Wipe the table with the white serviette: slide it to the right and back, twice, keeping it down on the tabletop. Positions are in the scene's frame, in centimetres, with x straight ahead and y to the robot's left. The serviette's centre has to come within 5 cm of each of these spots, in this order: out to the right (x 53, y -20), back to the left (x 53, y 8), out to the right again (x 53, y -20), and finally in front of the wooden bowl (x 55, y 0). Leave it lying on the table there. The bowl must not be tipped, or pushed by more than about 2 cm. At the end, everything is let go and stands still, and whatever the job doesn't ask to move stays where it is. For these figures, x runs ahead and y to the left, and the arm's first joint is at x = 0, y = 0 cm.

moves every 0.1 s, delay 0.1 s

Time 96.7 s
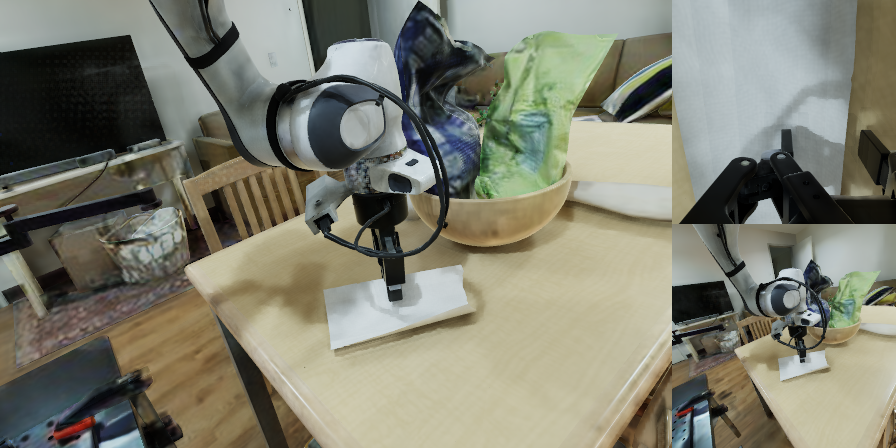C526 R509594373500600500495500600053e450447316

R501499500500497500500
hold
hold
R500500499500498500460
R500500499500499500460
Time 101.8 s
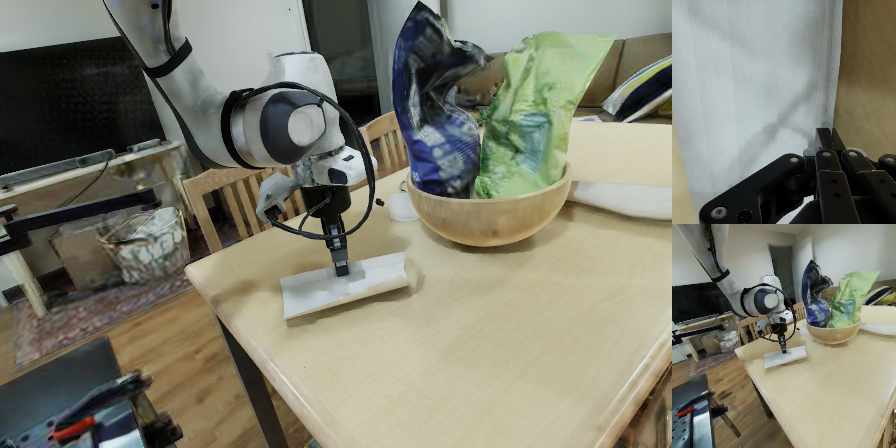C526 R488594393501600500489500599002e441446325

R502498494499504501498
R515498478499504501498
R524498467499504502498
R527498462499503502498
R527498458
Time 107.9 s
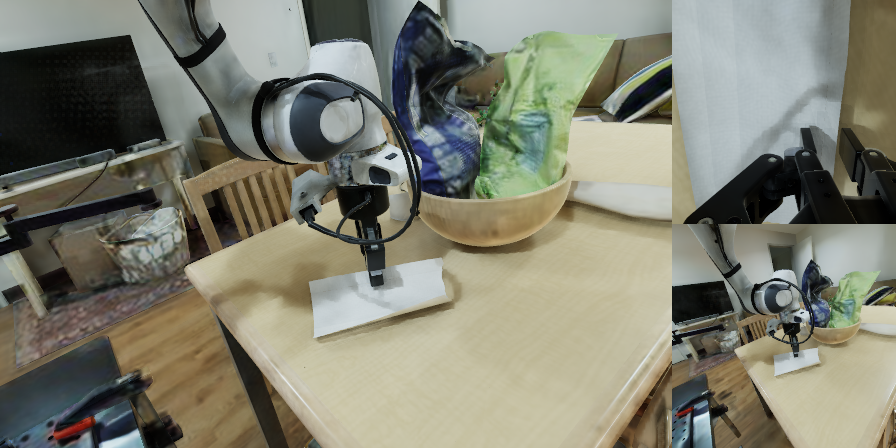C526 R503593382499600500493500600035e445445320

R496450498500500499540
R492434496500500500540
R487424493500499500534
R483430491500498499525
R481439488500498499515
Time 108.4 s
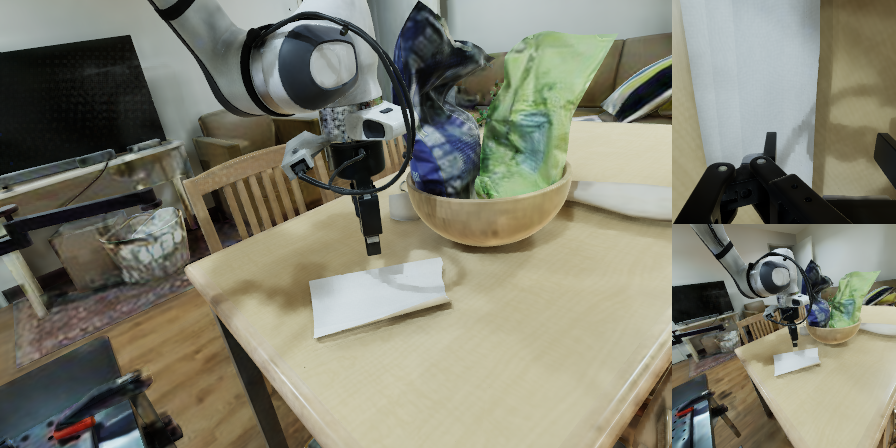C526 R503573384499600500495500600083e438439316

R483462487500497499505
R487480488
R492492489
R494498490
R496498492
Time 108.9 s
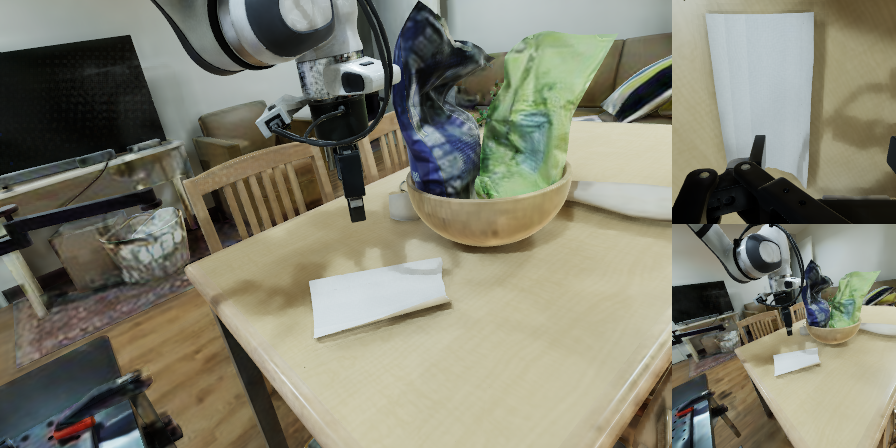C526 R499565382500600499495500600088e431432312

R497497493
R498496495
R499495496
R499496498
hold
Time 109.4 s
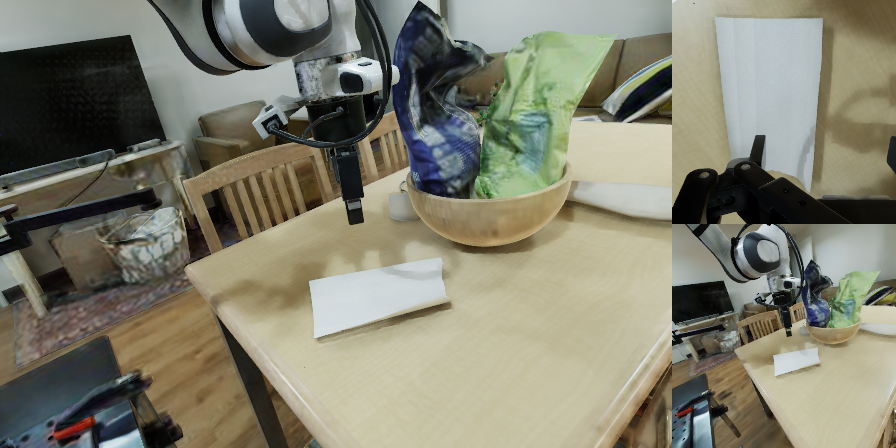C526 R498564381499600499492501600088e431431311

hold
R502502501
R502502502
R502502502
R502502501
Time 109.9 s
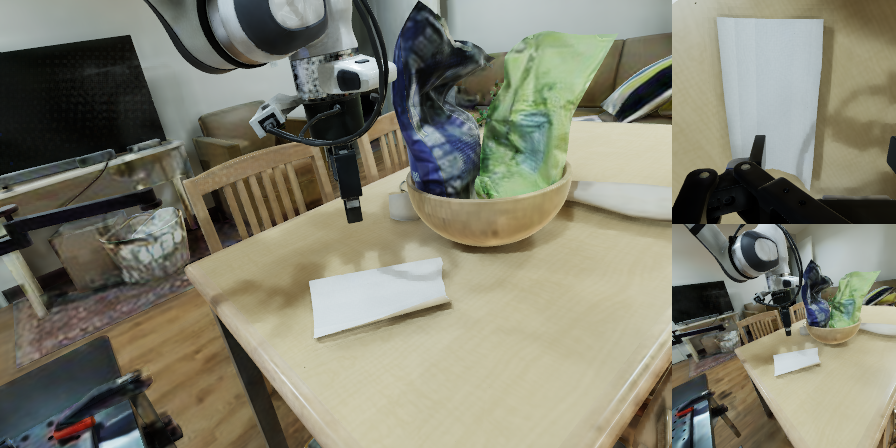C526 R498563380500600500492500600088e430431311

R501502501
R501502501
R501502501
R501502501
R501502501
R501502501
R501501502
R501501502
R501500502
R501500502
R501499502
hold
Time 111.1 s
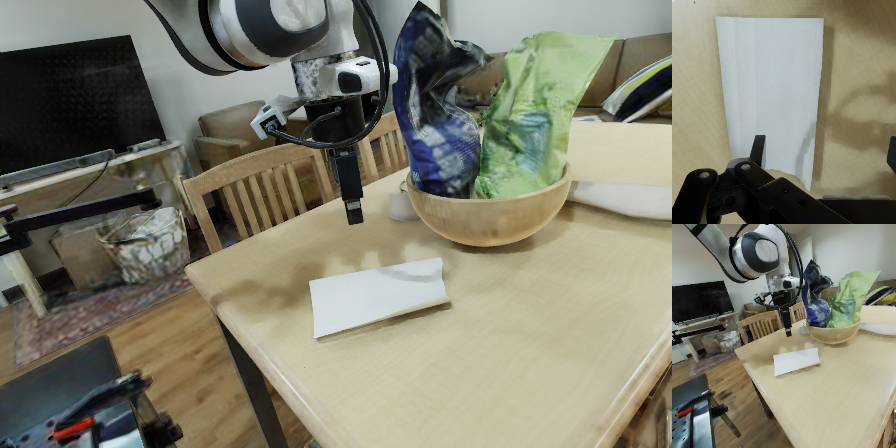C526 R499564381500600500492500600088e430431311

hold
hold
hold
hold
hold
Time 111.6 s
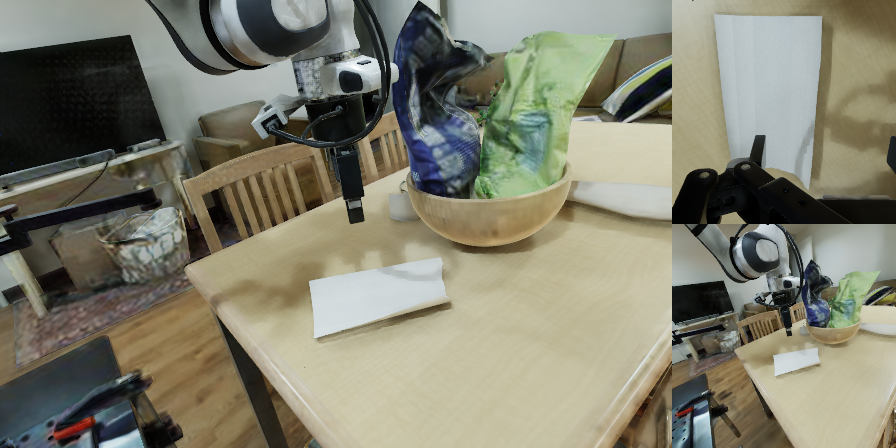C526 R499564381500600500492500600088e430431311

done
